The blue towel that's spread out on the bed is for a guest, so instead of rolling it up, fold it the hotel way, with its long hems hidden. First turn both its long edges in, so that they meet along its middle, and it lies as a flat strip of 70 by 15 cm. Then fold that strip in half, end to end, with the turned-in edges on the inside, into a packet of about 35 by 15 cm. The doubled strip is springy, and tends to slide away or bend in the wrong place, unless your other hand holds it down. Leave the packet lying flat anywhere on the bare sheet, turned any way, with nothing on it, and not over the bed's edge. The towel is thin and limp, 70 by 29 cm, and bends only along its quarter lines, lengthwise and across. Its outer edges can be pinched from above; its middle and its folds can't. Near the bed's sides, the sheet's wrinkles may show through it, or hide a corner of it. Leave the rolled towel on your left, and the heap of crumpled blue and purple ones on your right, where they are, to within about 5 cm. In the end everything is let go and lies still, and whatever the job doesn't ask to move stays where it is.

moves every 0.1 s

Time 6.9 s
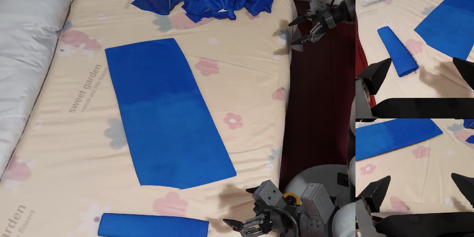C550 R598703511419557511512499599099e734658454 L537705357435558550562501579099e673661302

R491505502502494498494 L491503511499502499494
R482510503504487496494 L482507523498504499494
R484509504504490497500 L483504520499504500500
R484510504503490497493e493494547 L484505519499504499493e464505477
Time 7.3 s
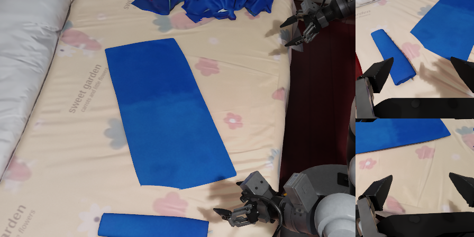C550 R592706512420560502498494600093e732659470 L531707365438559552565502576092e662666297

R480511501504487496494e489491559 L480507522498504498494e452504472
R484508503504490497500 L485506519498504499500
R484509501503490497493 L484506519498504499493
R479511500504486496494 L480508523498504498494
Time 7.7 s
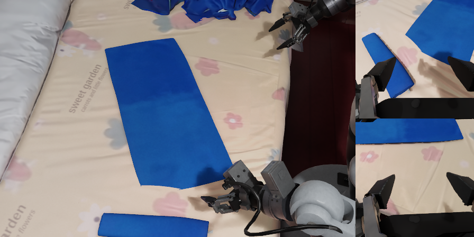C550 R585710512424564492480489597085e727656489 L525710374443563553570503571084e645669289

R483507501504489498500e483489542 L483504518499503500500e459496482
R484508501504490497493e482486540 L484506518499503499493e456489480
R481513498504487495494 L482510522497505498494
R484508500503490497500 L484506517498504499500
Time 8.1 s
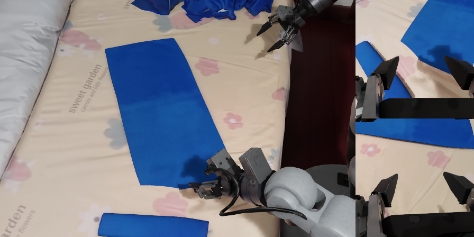C550 R578712512429568484465485593078e719652506 L519712382447564555574503568077e628669285

R484508501503490497493 L483506518498503499493e459495494
R480511498504487496494 L480509523498504498494e446490493
R483507501504490497500e472479535 L483506516498503500500
R484509500504490497493e469475534 L483507516498503500493
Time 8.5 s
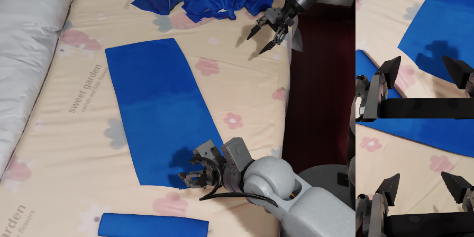C550 R570716512435572476449483584071e707645521 L512715391451567556577503563070e609667284

R480511498505487496494 L480509524498504498494e451491503
R485508501504490497500 L482505516498503499500e458487501
R485509501504490497493 L481506515498503500493
R481511497504487496494 L480509523498504499494
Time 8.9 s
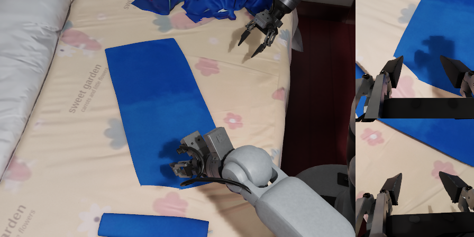C550 R565719511442576471437481575064e695639531 L506718398455569557580503560063e595665286

R483506501504490497495 L483506518498503499500e465492508
R481507499503491497493 L481506516498503499493e465490509
R478510498504487496494 L478509521497504499494
R480505498502491498500 L482506517498503499500
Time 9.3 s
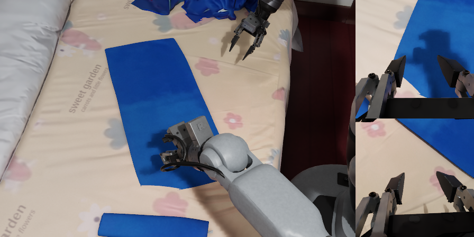C550 R558723510453582466423481561055e681650532 L499721407460571557584503555055e580664292

R480505499503491498493 L483506517499503499493
R479509498505487496494 L479509522498504498494
R481506497502490498500 L483507518498503499500e472492516
R481506499503490498493 L480507516498503500493
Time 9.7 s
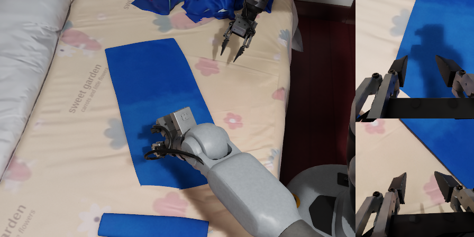C550 R550726509463585463413482545048e666658532 L492724416464573558587503550048e568662300

R480510499505487496494 L479510521498504499494
R481506496502491498500 L483507517499503499500
R481507498503491497500 L481508515498503499500e476491519
R480511499505487496500e456495499 L478511521497504498500e470489526
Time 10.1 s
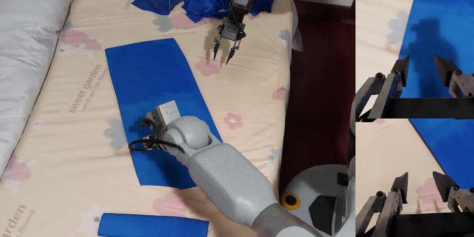C550 R544729509472589463407484532044e654661530 L486727423469575558589502545043e561662307

R481506495503490498500e465491501 L482506518498503499500
R485508500504491496500 L481507515498502499500
R481511498504487495500 L479512520498504499500
R482507496503490497500 L482507518499503499500e479488523
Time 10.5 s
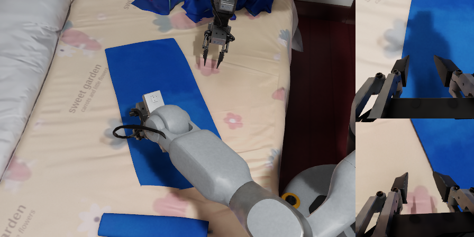C550 R535733506484592464401488512044e636659528 L479731434475577558592501539043e551661320

R483509500504491497500e466486496 L480509514498502499500e479485524
R481512500505487496500e458482493 L476512518497503500500
R484509498504490497500 L483509517498503499500
R487510500503491497500 L483510512498502499500
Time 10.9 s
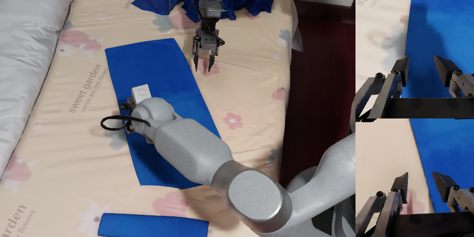C550 R528736505493594467400492496044e622654525 L473735441479579557594500534043e544657331

R487512502504490496500 L480511513498502500500
R484509497504491497500e465485487 L484510516498503499500e486489531
R491505500502495498500e479483496 L488507506e490488519
R496506506503496498500 L487506501498500500500
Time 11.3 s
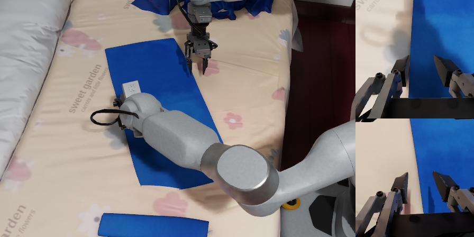C550 R524740505500595470401496484044e611651521 L468738446482580556595500531043e540654341

R496508503503495498500 L492509504499501500500
R494507498502495498500 L494508508499502500500
R495505500501496499500e485489494 L493507504
R497504502501497499500e489487497 L493504503
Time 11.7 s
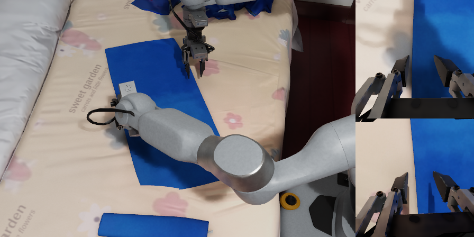C550 R522742504504596472403498478044e605649518 L466741449483581556596500529043e539654347

R498504505503497499500 L495504502499501500500
R497504501502497499500 L496504503e496493511
R497503500 L495503503e496493511
R497503501501498499500 L494504501499501500500
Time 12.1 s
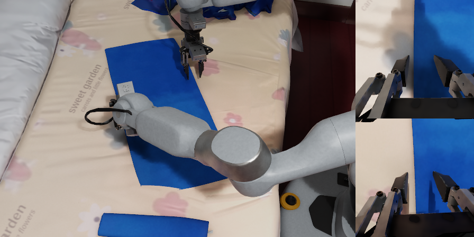C550 R521744504506596474403499475044e602647516 L465743450484581556596500528043e538653350

R498502501e491489497 L496502502
R498500500e494489500 L497500501
R500500506 L498499499
R500500502
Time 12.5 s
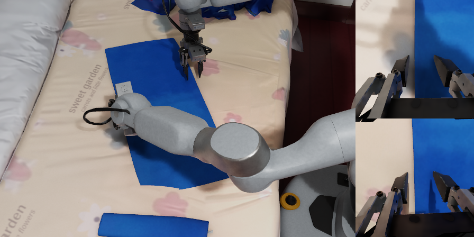C550 R521744505507596474404500474044e600645515 L464744451485582556596499528043e538653352

hold
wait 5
R500502500 L500503500
R501505500 L500505500
R502507500 L500507500
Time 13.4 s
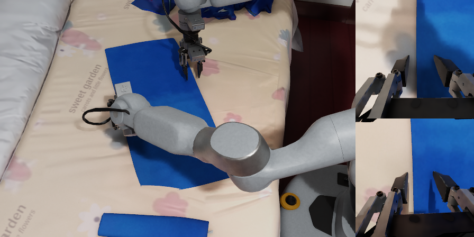C550 R520745505507597475404500473044e600645515 L463744451484582556596500527043e538653353

R503508501 L501509500
R503509501e498496500 L502510499
R503508501e498495500 L502509499
R503507504 L502509500
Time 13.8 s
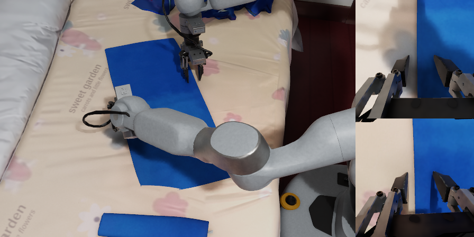C550 R521748504507596475404500473044e599644515 L463746451484582556596500527043e538654354

R501506502 L502509501
R501506501 L502509500
R502508501 L502509499
R502509501 L502509499
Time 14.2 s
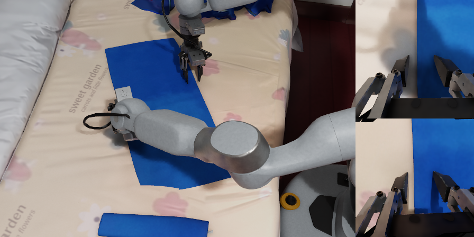C550 R521749505507596475404500473044e599645514 L463749451484581556596500527043e539654355

R502509500e497498498 L502510500
R500500500 L500500500
R500500500500500500500 L500500500
hold
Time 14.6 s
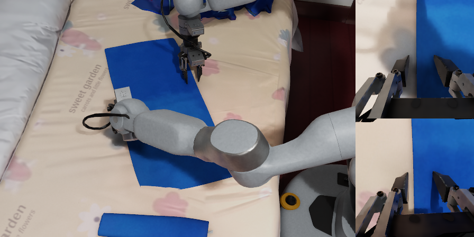C550 R520749505507596475404500473043e598643513 L463749451485582556596500527043e539655356

R501501500
hold
hold
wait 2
R501501500500500500460 L501501500501500501460
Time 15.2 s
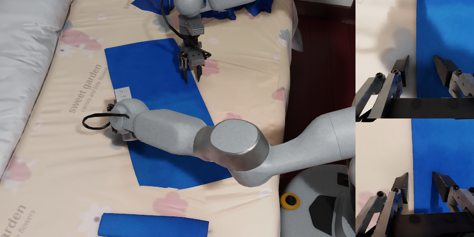C550 R520749504506596474404499473037e598643514 L462749451484581556596500527037e539655356

R501501500500500500460 L500501500501500501460
R503501501500500499469 L500502498500500500469
R501501501500500500488 L499501498500500500489
R500501501500500500492 L499500499500499500491
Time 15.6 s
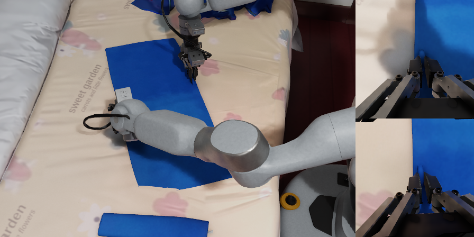C550 R520749504506596474404499473009e598643514 L463749451484581556596500527009e539655356

R500501501500500500492 L499500499500500500491
R500500501500500500492 L499500499500500500491
hold
L499501500
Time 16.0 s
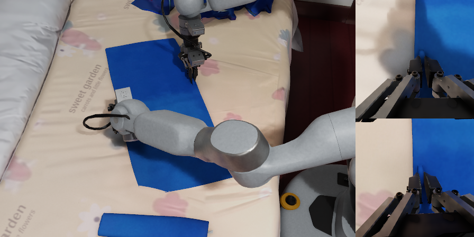C550 R520749504506596474404499473009e598644514 L463749451484581556596500527009e539655356

R500501501 L499503501
L499504502
R500500500 L500500500
L500500500
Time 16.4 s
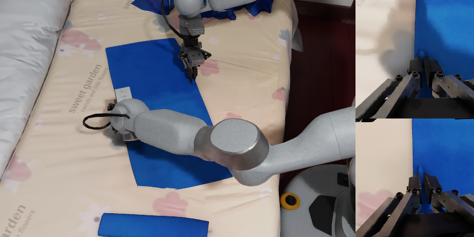C550 R520749504506596474404499473009e598644514 L462749452484581556596500527009e539655357

hold
hold
hold
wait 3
R500494500 L500493500
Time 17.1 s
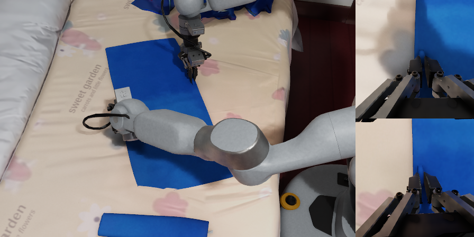C550 R520749504506596474404499473009e598643514 L462749452484581556596500527009e539655357

R500487500 L500487500
R501483500 L501484501500501501491
R502482500500502501492 L502483503
R512488497500504500492 L508488506501504501491
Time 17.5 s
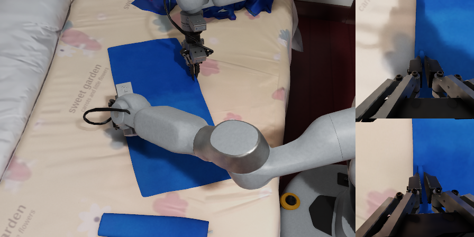C550 R523745504507596474403500476009e602641518 L464745452485582556597500525009e538653354

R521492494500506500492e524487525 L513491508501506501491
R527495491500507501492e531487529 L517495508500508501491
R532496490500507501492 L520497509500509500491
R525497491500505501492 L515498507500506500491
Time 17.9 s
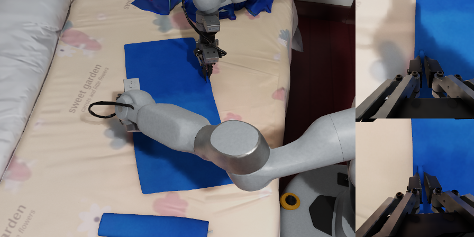C550 R534744501503596473401500486009e614637528 L471744455490581557599501515009e538652353

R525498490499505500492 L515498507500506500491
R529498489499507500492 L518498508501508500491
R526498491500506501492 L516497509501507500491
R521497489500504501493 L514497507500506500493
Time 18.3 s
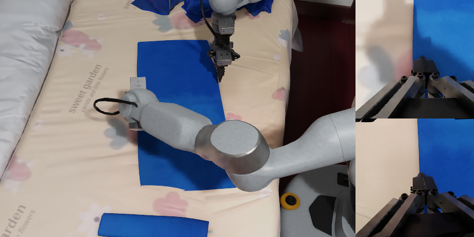C550 R545744498501597474400500496000e624636534 L476744457495582558600501507000e538652352

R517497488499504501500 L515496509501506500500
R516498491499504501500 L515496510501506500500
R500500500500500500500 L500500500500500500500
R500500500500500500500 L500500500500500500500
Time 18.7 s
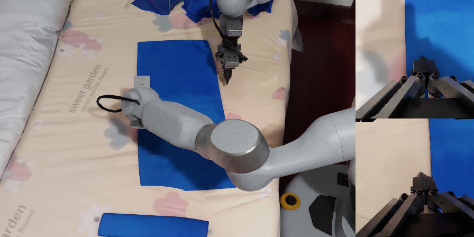C550 R550744496501596474400501499000e629636536 L479744458497582557600502503000e537651352

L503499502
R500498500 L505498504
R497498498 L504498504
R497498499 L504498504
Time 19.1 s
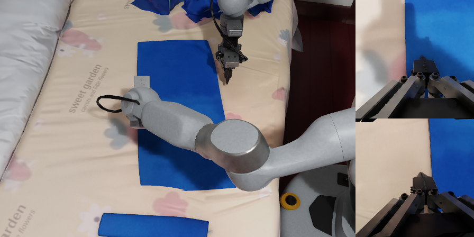C550 R550744497501597474400500500000e629636536 L479744458497582557600502502000e537651352

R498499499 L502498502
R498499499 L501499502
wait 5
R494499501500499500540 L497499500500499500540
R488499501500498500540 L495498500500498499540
